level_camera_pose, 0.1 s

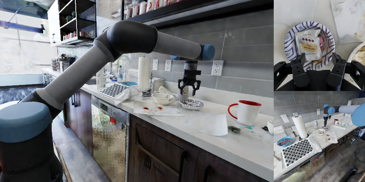R 339 193 851, 1 100 1, -98 1 20, 60. Camera 287, 1 22 98, 100 -4 0
R585548463501600501402501520060

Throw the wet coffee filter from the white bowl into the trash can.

R566548473503600505407501537060
